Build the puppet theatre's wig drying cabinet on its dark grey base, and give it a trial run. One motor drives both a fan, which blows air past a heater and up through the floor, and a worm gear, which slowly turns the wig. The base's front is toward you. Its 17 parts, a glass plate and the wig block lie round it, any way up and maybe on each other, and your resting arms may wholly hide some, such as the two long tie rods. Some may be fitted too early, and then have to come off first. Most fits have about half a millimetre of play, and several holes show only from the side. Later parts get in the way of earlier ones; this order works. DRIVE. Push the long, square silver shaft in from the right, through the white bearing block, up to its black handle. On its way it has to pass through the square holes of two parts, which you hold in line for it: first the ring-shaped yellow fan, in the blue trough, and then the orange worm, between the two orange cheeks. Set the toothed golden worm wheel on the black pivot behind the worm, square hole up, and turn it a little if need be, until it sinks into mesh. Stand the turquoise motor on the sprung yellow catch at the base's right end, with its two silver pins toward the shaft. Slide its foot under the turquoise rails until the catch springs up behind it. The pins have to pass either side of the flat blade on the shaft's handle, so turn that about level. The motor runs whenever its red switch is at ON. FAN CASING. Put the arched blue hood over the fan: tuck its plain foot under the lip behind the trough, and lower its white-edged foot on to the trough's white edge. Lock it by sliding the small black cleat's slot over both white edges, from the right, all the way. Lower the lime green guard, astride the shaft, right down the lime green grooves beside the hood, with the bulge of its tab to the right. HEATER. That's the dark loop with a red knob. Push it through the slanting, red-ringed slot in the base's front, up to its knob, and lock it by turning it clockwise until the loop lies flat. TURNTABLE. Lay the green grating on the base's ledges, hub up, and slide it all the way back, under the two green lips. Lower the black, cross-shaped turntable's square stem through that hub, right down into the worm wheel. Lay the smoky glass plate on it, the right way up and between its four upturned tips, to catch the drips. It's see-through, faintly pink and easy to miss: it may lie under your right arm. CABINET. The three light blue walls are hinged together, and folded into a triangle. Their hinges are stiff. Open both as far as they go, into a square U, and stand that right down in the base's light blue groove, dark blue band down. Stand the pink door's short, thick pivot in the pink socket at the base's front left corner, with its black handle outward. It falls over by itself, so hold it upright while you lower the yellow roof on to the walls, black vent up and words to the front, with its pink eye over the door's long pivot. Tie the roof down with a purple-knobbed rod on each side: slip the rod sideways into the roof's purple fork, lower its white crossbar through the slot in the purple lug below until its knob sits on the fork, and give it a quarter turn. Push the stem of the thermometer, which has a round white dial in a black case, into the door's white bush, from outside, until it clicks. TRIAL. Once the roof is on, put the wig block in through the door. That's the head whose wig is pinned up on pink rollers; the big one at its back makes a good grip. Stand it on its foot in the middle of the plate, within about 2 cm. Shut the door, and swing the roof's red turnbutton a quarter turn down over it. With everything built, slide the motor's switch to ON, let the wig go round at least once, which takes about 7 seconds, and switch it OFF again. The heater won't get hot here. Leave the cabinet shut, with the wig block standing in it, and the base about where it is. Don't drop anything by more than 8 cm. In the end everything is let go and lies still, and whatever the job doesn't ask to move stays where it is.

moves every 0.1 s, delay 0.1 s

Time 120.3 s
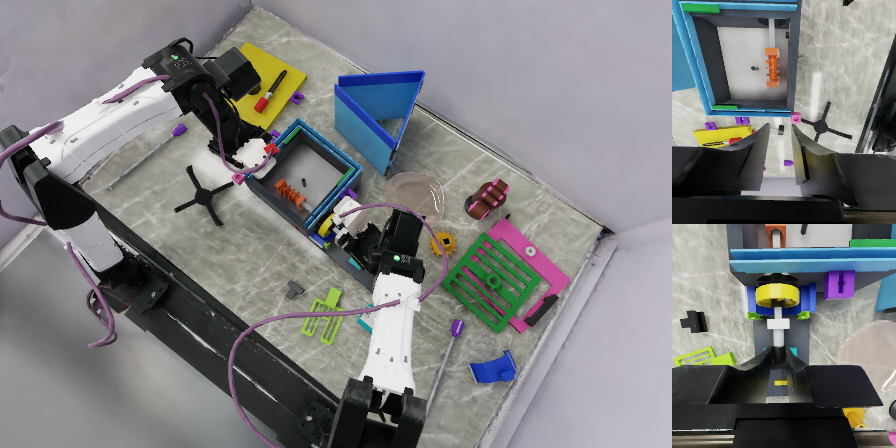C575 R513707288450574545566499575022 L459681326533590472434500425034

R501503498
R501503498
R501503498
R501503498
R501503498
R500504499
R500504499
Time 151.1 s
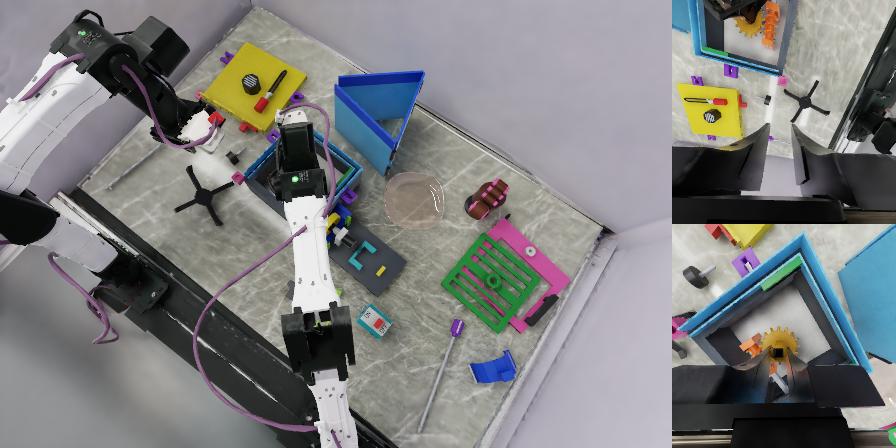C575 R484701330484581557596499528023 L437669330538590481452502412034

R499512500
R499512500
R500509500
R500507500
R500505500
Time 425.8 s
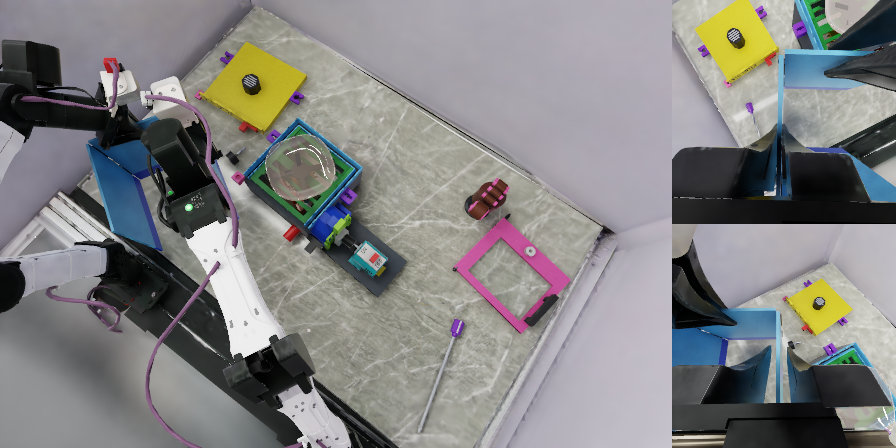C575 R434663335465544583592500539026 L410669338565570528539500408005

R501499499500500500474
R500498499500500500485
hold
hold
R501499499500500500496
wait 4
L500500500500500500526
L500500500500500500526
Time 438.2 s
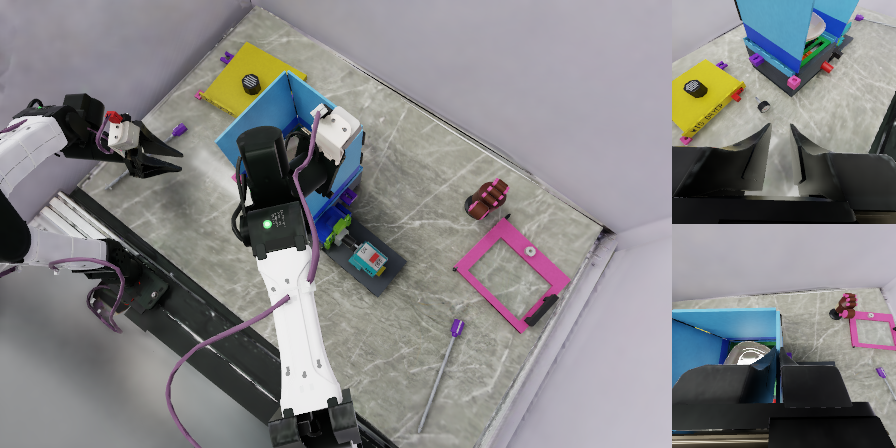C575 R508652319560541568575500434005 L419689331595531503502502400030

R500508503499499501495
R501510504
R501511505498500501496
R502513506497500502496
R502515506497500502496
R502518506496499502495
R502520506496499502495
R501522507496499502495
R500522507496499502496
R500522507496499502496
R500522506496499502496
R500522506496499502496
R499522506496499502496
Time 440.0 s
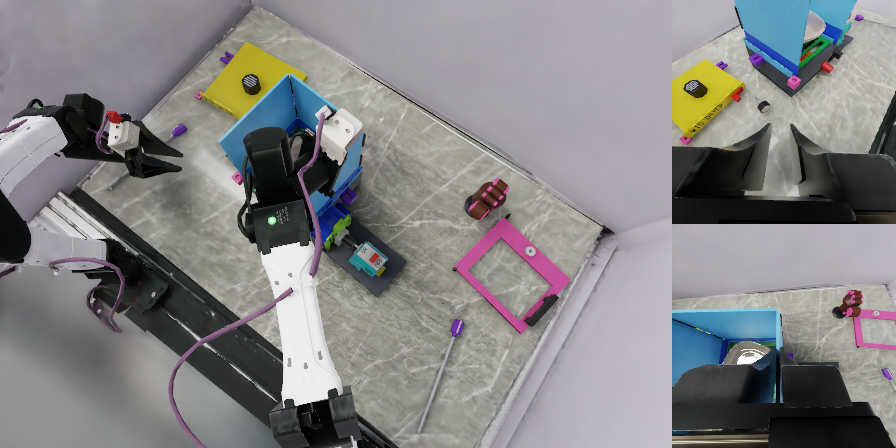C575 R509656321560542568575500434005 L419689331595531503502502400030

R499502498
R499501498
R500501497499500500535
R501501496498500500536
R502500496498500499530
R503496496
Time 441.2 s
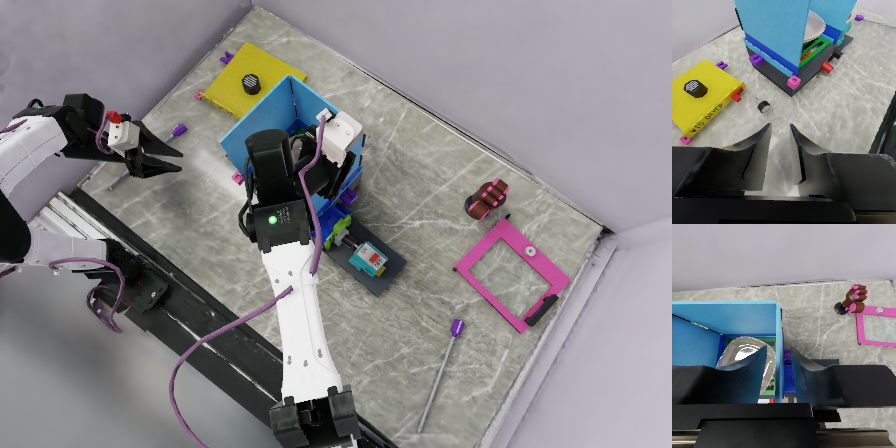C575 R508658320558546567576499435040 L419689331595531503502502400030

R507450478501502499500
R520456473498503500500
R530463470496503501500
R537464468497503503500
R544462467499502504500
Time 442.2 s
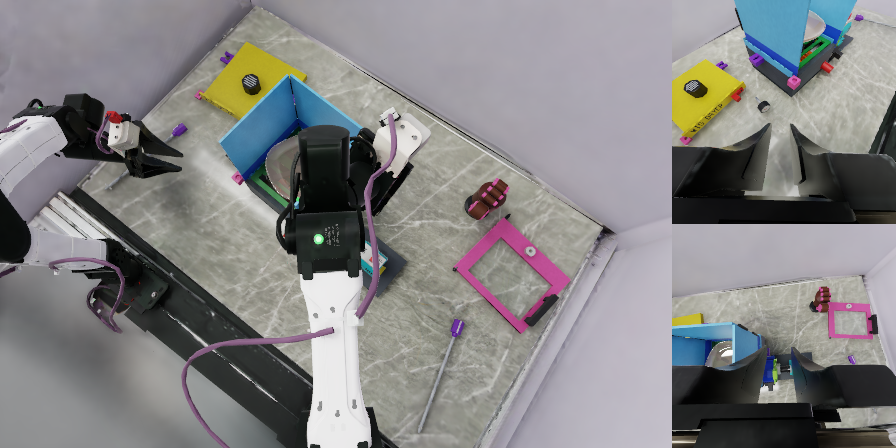C575 R526644307559554560572500430040 L419689331595531503502502400030

R529482474
R531482474499498501500
R529485474498497501500
R533488472497497501500
R526487476498497500500
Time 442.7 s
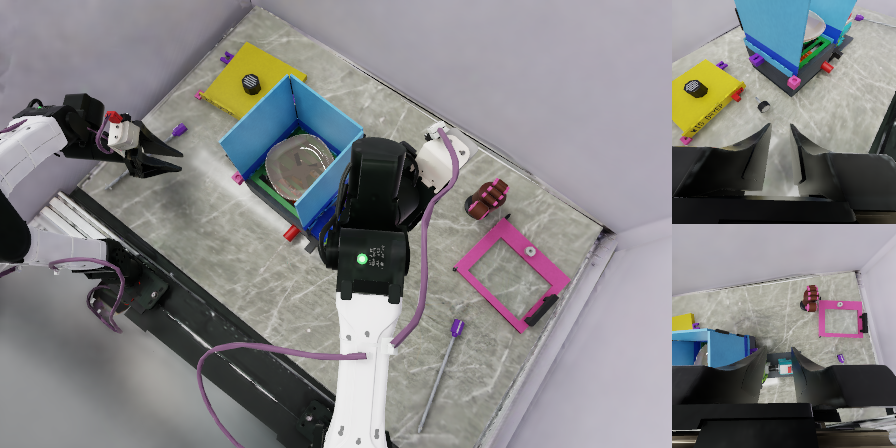C575 R539643299557559558571501429040 L419689331595531503502502400030

R528486475499497500500
R527485475499496501500
R531486473498496501500
R525485477499497500500
R526485476499497500500
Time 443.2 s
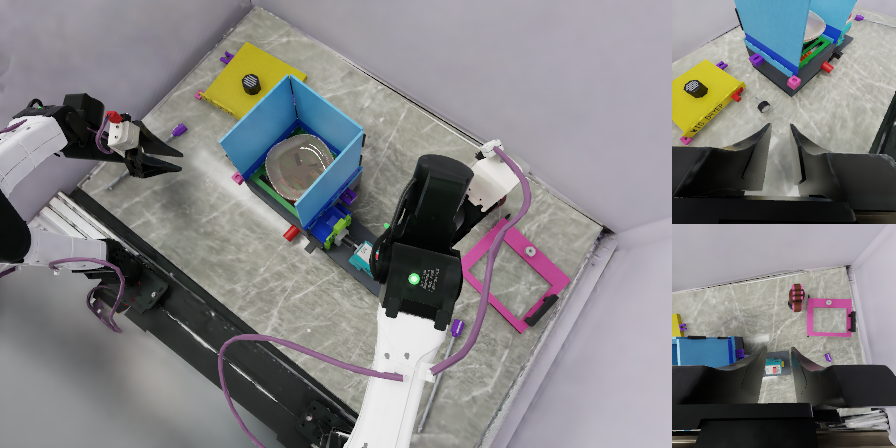C575 R550643292555563555570501429040 L419689331595531503502502400030

R525483476499496500500
R530481474499496500500
R525479478500497499500
R527477479501497499500
R527480481500496499500
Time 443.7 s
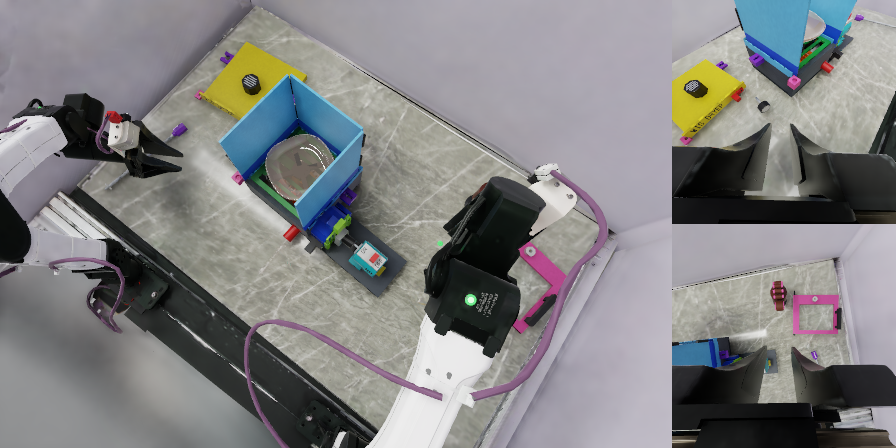C575 R565644283553568550568501426040 L419689331595531503502502400030

R532483479499496500500
R527488483499497500500
R527496483497497501500
R526502484496496501500
R530503483496495502500
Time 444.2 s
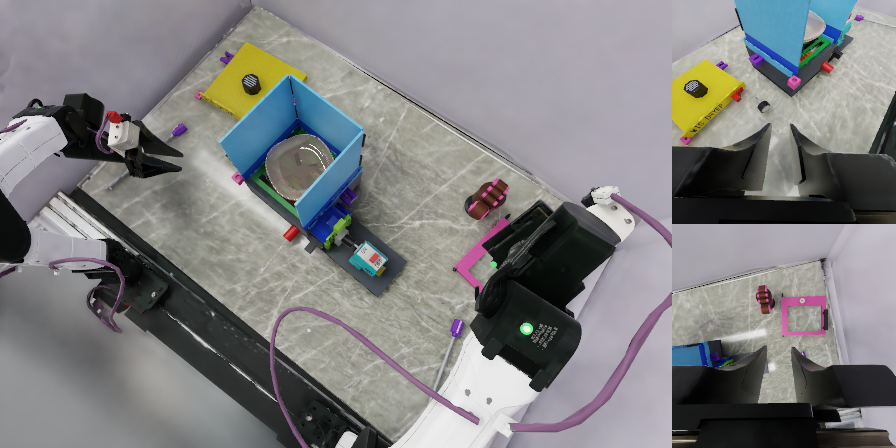C575 R577642275552571549567502426040 L419689331595531503502502400030

R525499486497496500500
R524505485497496500500
R521511487496496501500
R523518488496495502500
R519518491496496502500
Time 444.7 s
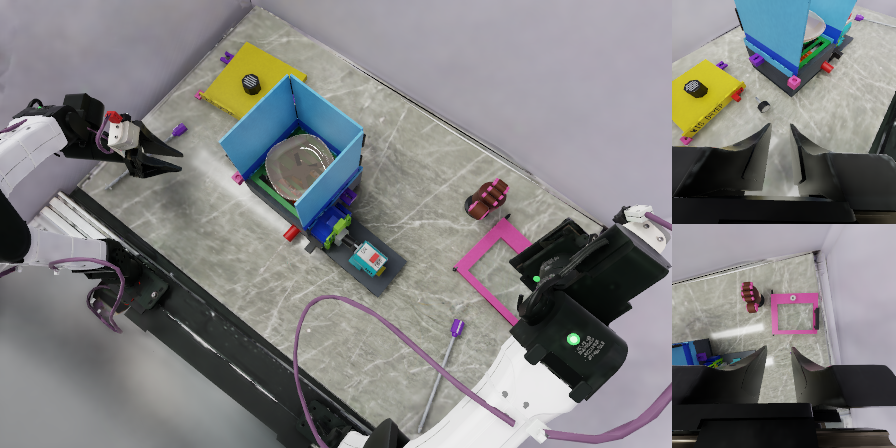C575 R587646269548575546567502426040 L419689331595531503502502400030

R520526490495497502500
R518529492495496502500
R520532493496496502500
R518522497498496500500
R521523497498497499500
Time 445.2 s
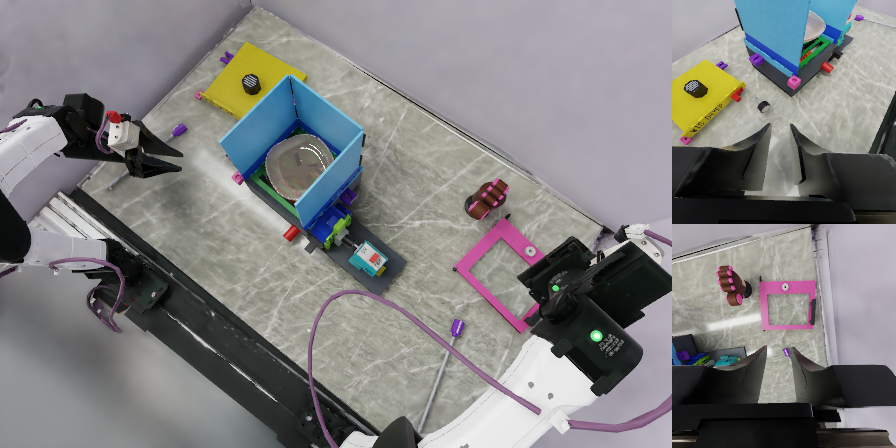C575 R593659263542582539567502426040 L419689331595531503502502400030

R523525496498497499500
R525530494497497500500
R522524496498497500500
R522526495498497500500
R522526496498497500500
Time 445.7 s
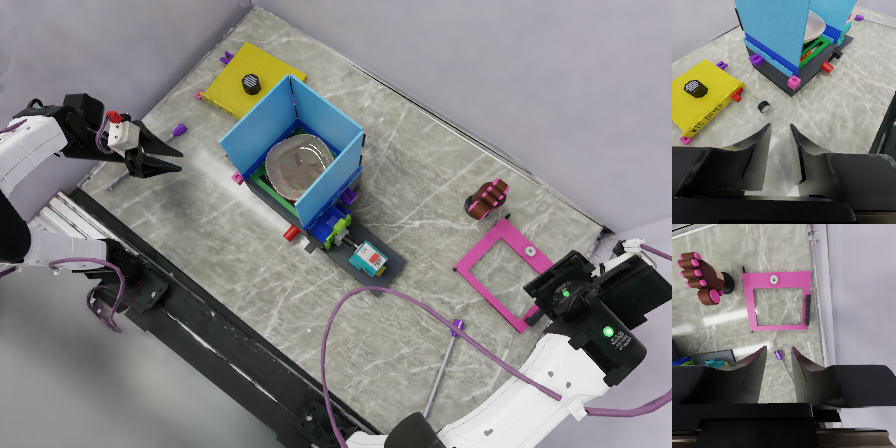C575 R600671259538586534566501425040 L419689331595531503502502400030

R524530494497497500500
R521524496498497500500
R521528494497497500500
R521528494497497500500
R524532493497497501500
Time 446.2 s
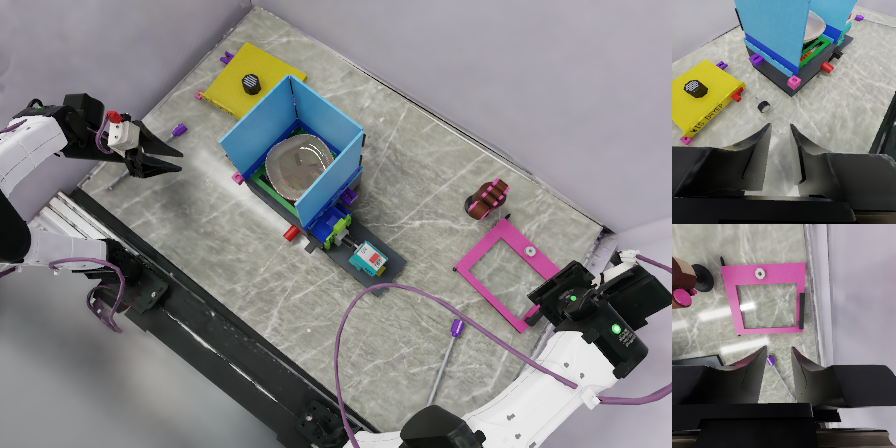C575 R606683256534589530565500424040 L419689331595531503502502400030

R521526494497497501500
R521526493497497501500
R521520495498497500500
R522515497499496498500
R523512499499497498500
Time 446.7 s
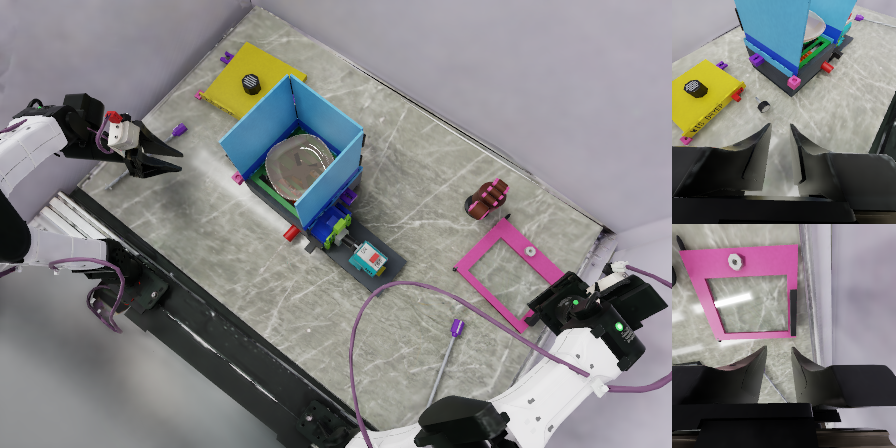C575 R611697251528593524565500424040 L419689331595531503502502400030

R520506500500497497500
R518502501500497497500
R515499500500497497500
R515498501501497496500
R513499500500497497500
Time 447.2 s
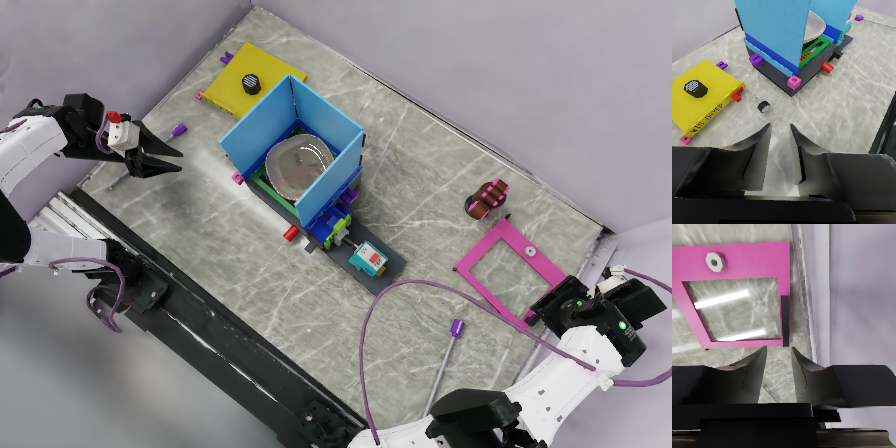C575 R615704250526594522565500424040 L419689331595531503502502400030

R512499499500497497500
R513500500500497497500
R513500500500498497500
R513497501501498497500
R512494502501498497500
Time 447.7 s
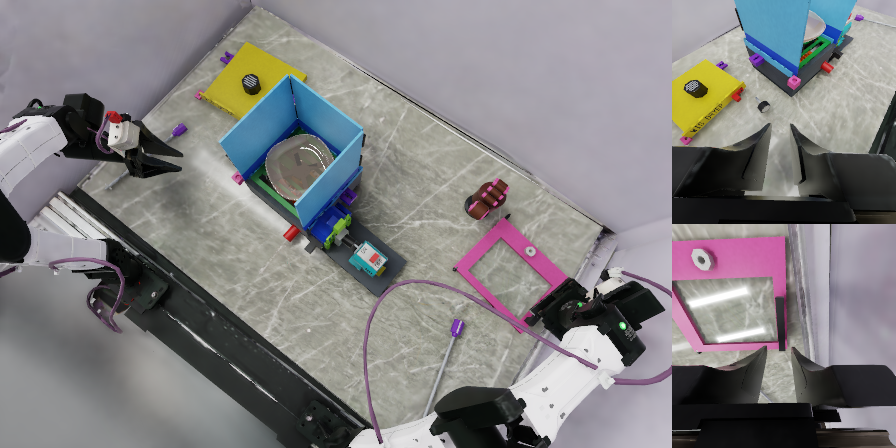C575 R616707249524595521565500424040 L419689331595531503502502400030

R511491502501497496500
R510490502501497496500
R508491502501497497500
R507491502501498497500
R506492501501498497500
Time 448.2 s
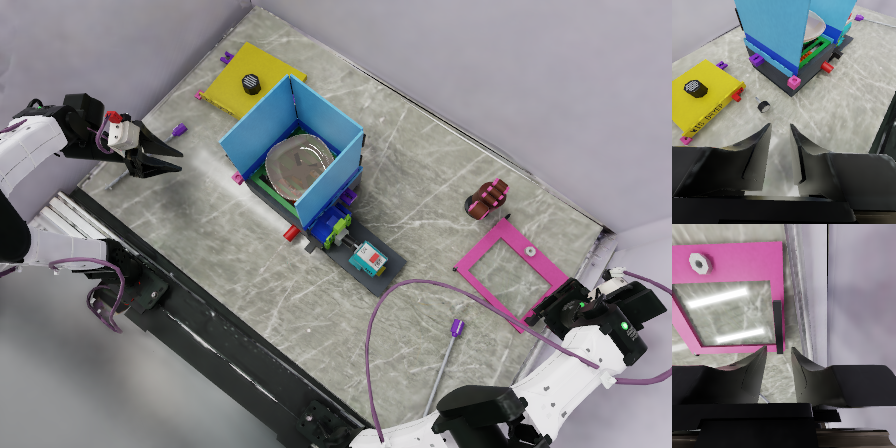C575 R618707249526594521566499425040 L419689331595531503502502400030

R502496500
R501498500
R500498500
R500498500
R500498501
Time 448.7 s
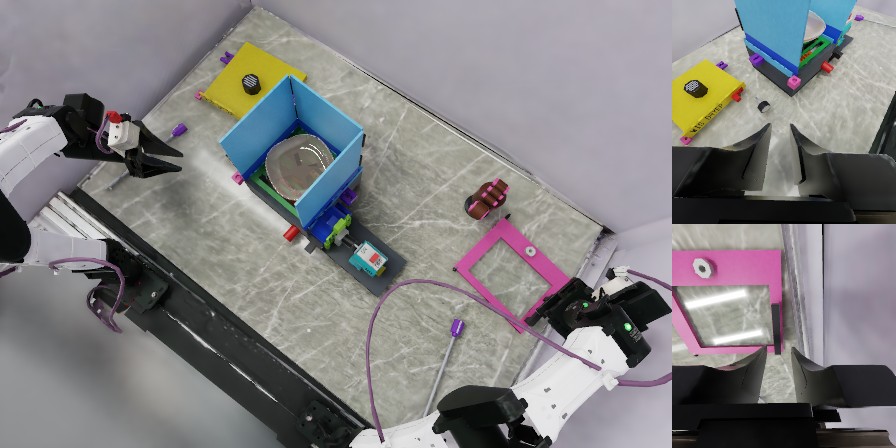C575 R619706249527594522567498426040 L419689331595531503502502400030

R500498501
hold
R500498501
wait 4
R504506505502501499490
R507512510503501499490
R508513510503501499493
R509518512
R510520511
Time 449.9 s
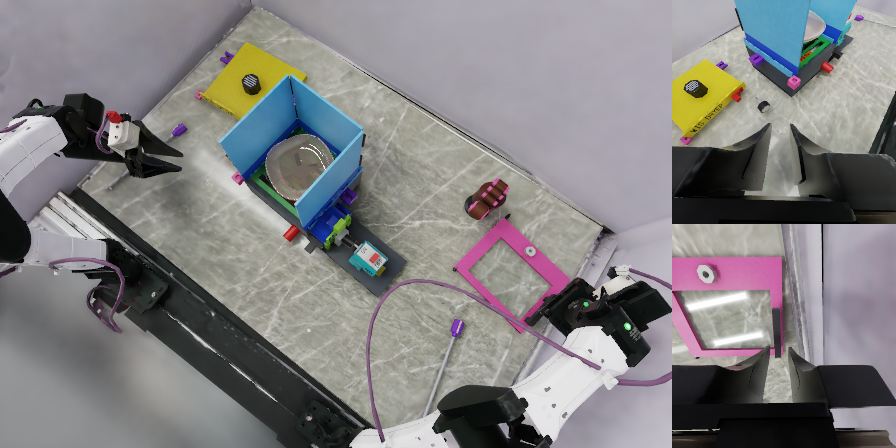C575 R621706250528593524567499426030 L419689331595531503502502400030

R510519511502501499500
R508516509
R506514507
R506515507
R506517508
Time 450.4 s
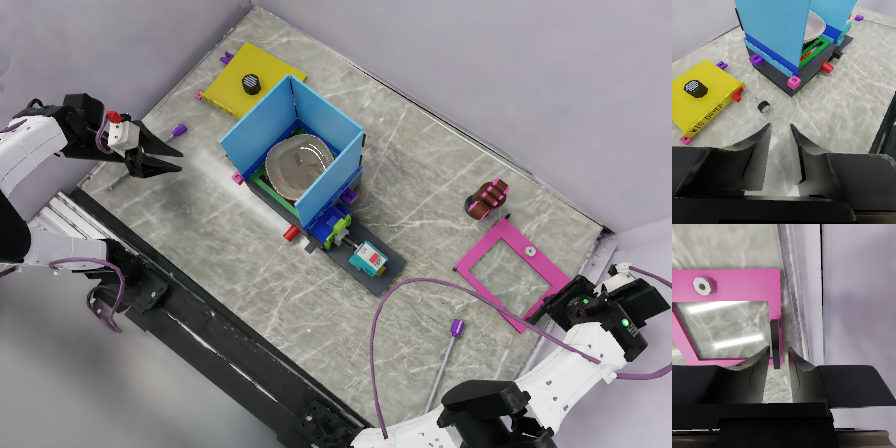C575 R624710252529592525567499426030 L419689331595531503502502400030

R506517508
R506515509
R503512507
R501510506
R499509504
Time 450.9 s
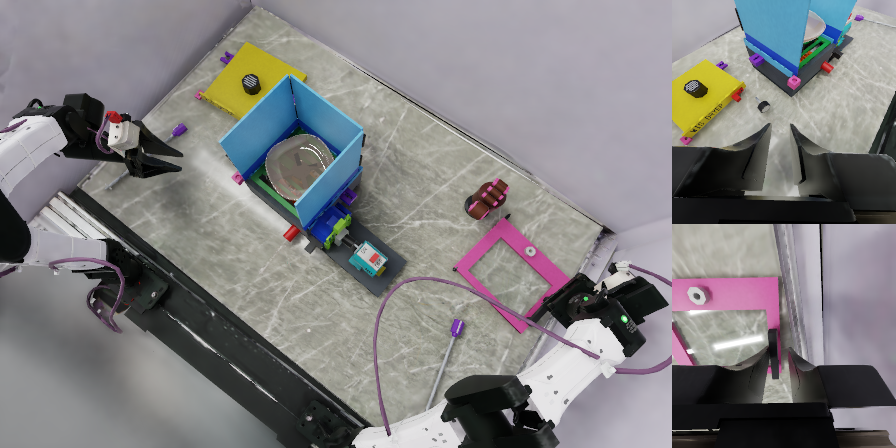C575 R626713253530592525567499426030 L419689331595531503502502400030

R499509504
R499509504
R499509504
R499508504
R499506504
R499503504
R499500503
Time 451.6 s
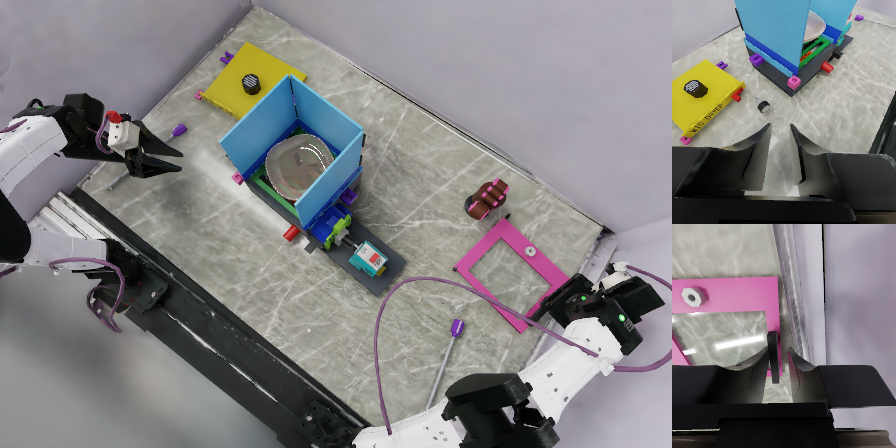C575 R626715254529593525566499425030 L419689331595531503502502400030

R499499503
hold
hold
hold
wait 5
R500499499500500500470
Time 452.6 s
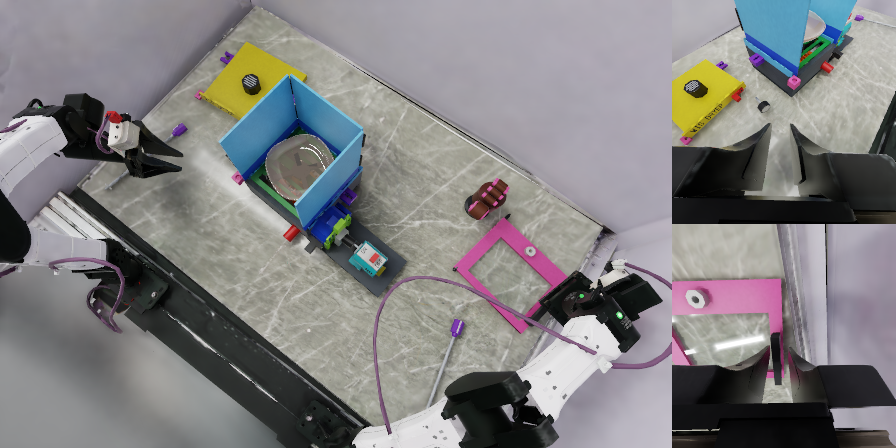C575 R626715255529592525566499425030 L419689331595531503502502400030

R500499499500500500470
R500499499500500500481
R500499498499501500489
R500499498499501500488
R500499498499501500488
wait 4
R499487497500502500490
R497474495500503500490
R487466486500510500490
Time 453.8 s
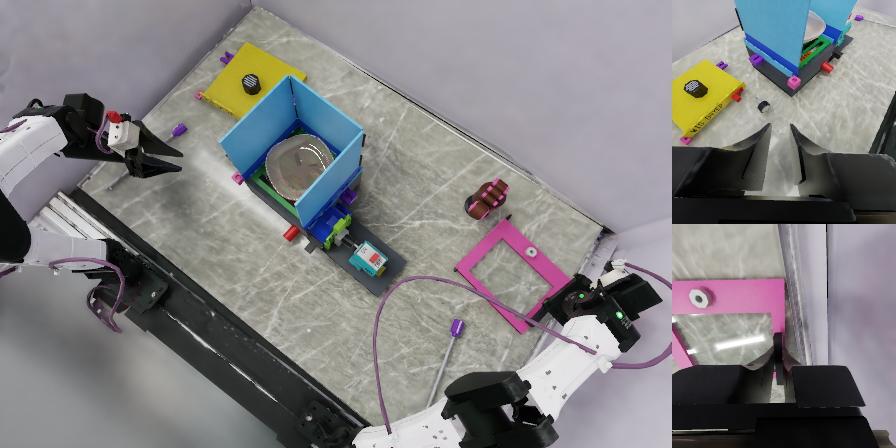C575 R626715255529592525566500425012 L419689331595531503502502400030

R478459478501515499490
R469458473502520498490
R468455472503523496490
R483461484506519493490
R484470487506521493490
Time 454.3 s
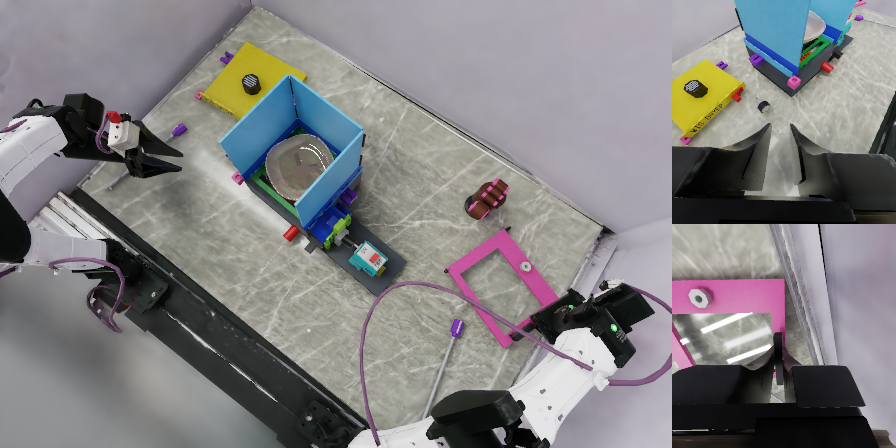C575 R613708245528595514551498414012 L419689331595531503502502400030

R480479486506523493490
R482486489505518495490
R479484489505520495490
R481480492506522493490
R475482492505526493490
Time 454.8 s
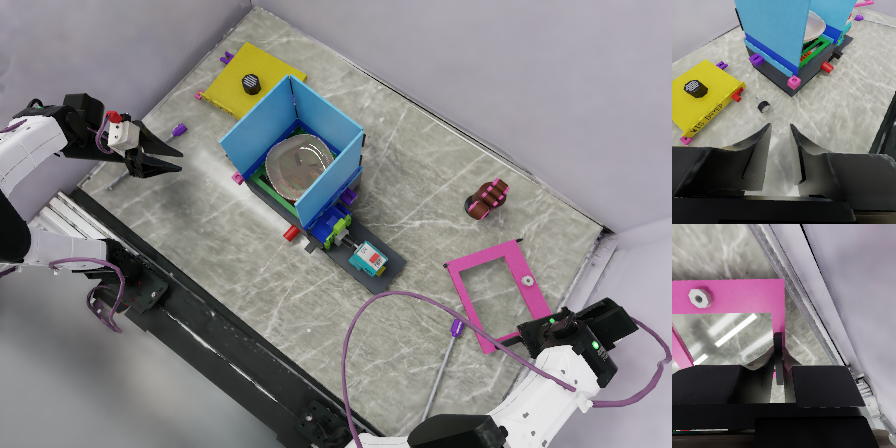C575 R604705237532595506529496404012 L419689331595531503502502400030

R473483493505528494490
R478484498505529493490
R480488500504530494490
R481491502503531495490
R480493503503531496490
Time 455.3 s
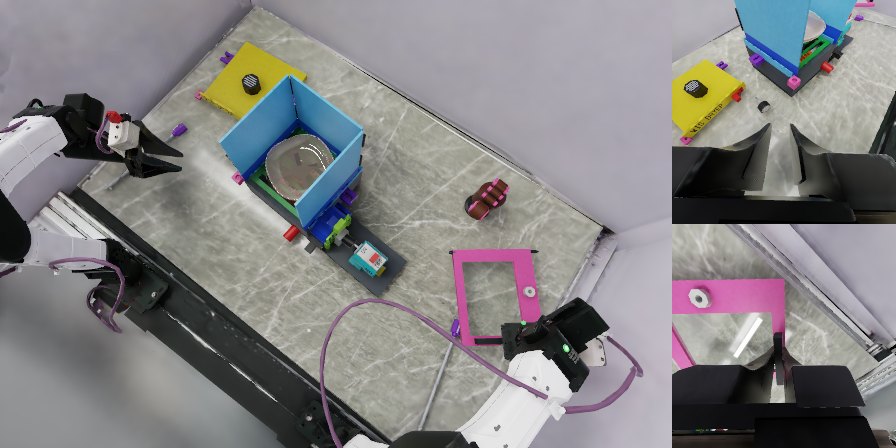C575 R594702235536593496497497400012 L419689331595531503502502400030

R481494505502531497490
R482495507502532497490
R485495511501532497490
R490496516501532497490
R495500521501532497490
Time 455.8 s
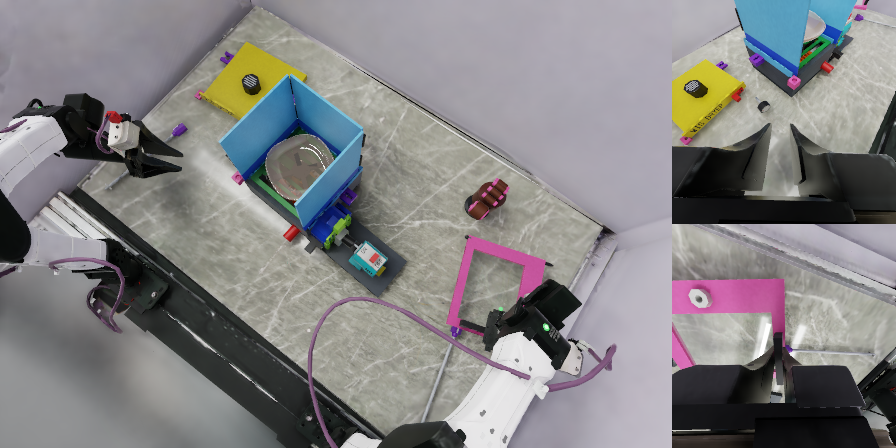C575 R587702239533593484463497407012 L419689331595531503502502400030

R497506523500532498490
R496513522499532499490
R497515522498530499490
R498511514498523498490
R499509510498520498490
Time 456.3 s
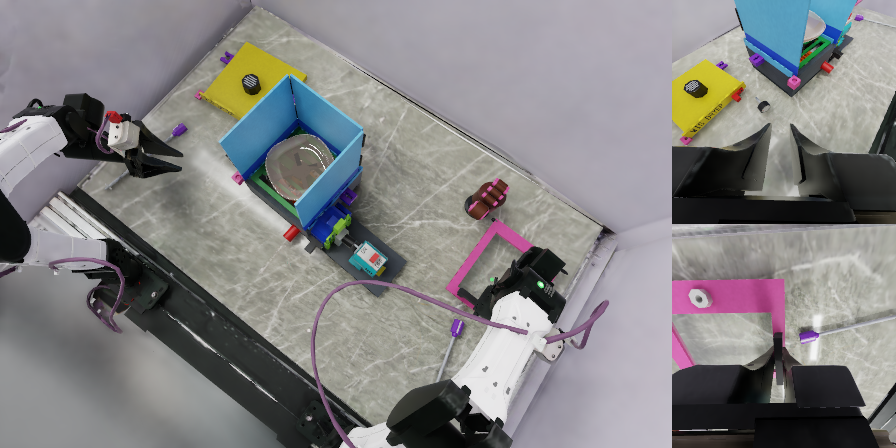C575 R586706251526593475434499425012 L419689331595531503502502400030

R500507507497517498490
R502505506497514498490
R502508505497510498490
R499509500497507499490
R500508499497505499490
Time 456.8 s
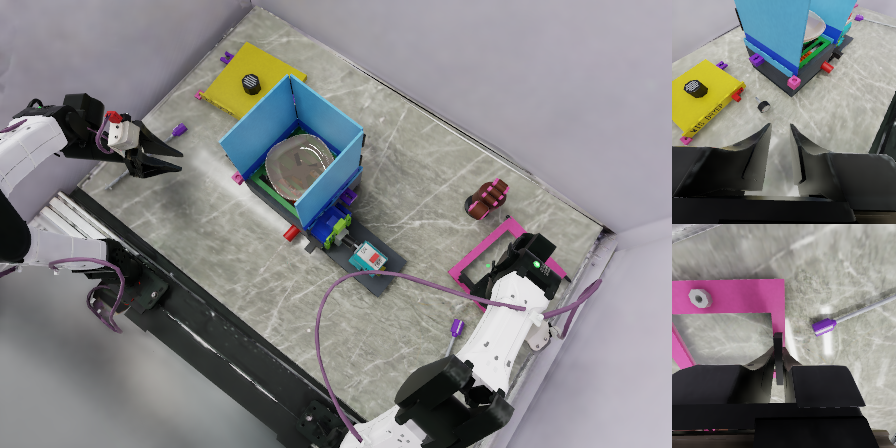C575 R586710256523593472422500437012 L419689331595531503502502400030

R501506498497504499490
R501507498497502499490
R501507498497501499490
R501508498
R501507498
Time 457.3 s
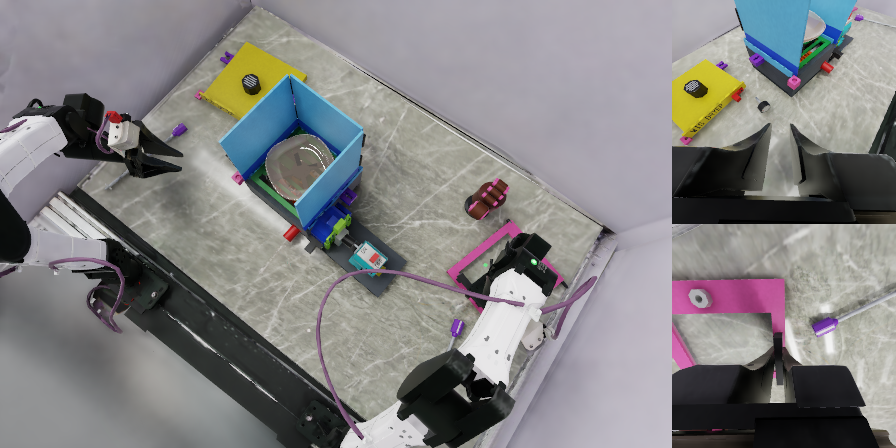C575 R586713256521593469419499441012 L419689331595531503502502400030

R501506498
R501505498
R500504497
R500504497
R500503497
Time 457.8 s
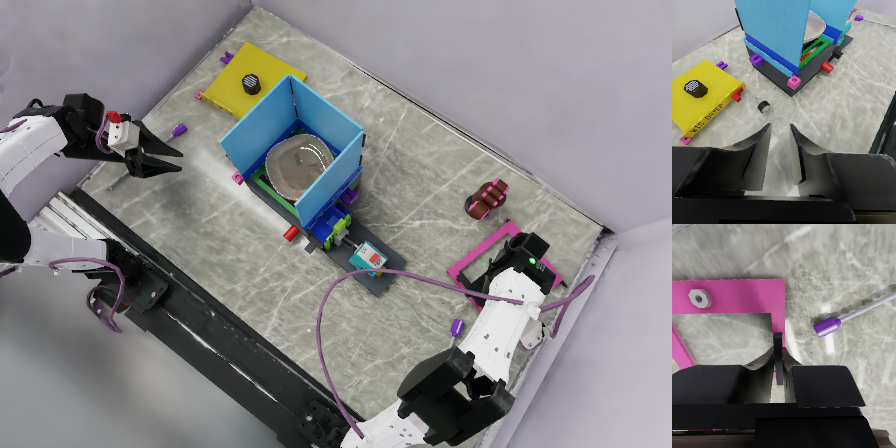C575 R586714256521593469419499441012 L419689331595531503502502400030

R500502497
R500502497
R500501497
R499501498
hold
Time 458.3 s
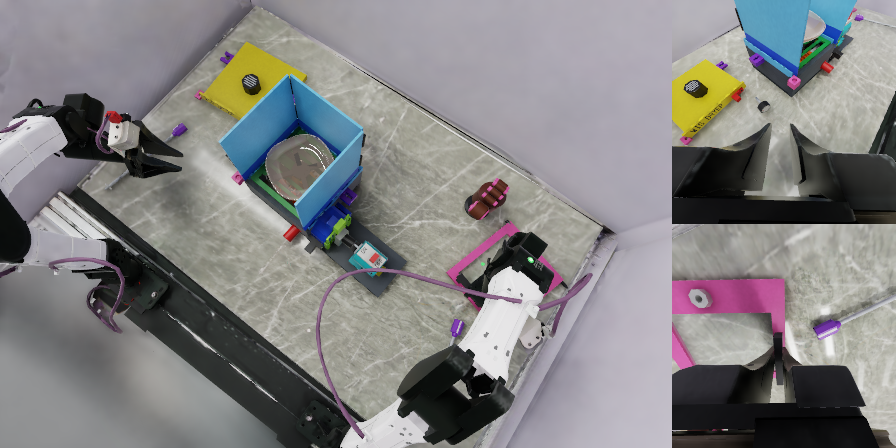C575 R586714256522592468419499441012 L419689331595531503502502400030

hold
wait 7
R500499499500500500522
R501499500500500500522
R502499500500500500521
hold
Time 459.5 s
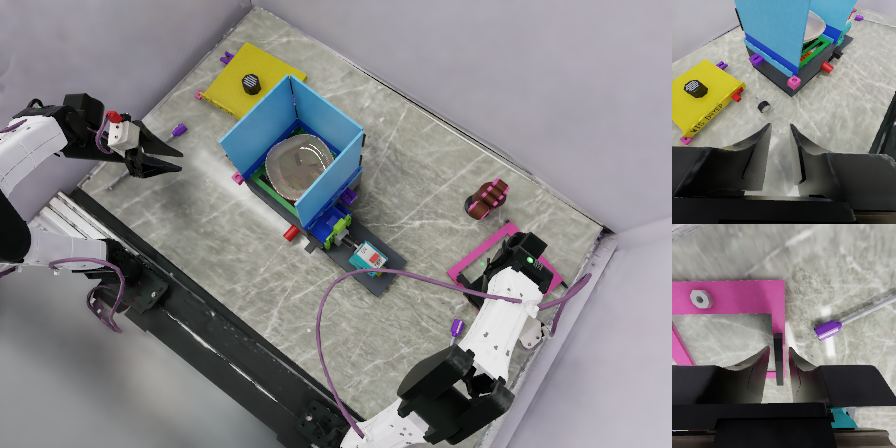C575 R586715255523592468419499441032 L419689331595531503502502400030

R501488501
R500477501
R500463502502497501500
R501452503503495501500
R500450501504487502500
